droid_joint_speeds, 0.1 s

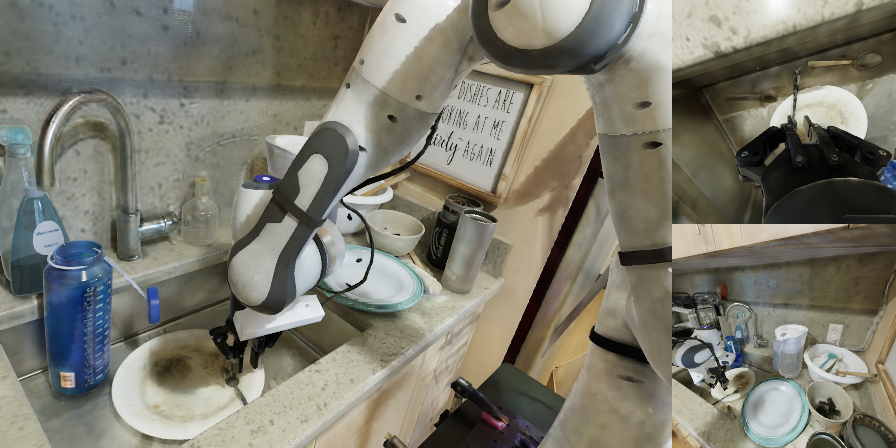R joints 24 29 -6 -133 8 161 24, 489 151 108, -1 -1 -100, 23 97 -1, 24. Camera 40 518 661, 58 -70 -41, -71 -69 17

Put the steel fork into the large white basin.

[-0.01, 0.00, 0.01, 0.00, 0.00, 0.00, 0.01, 0.73]
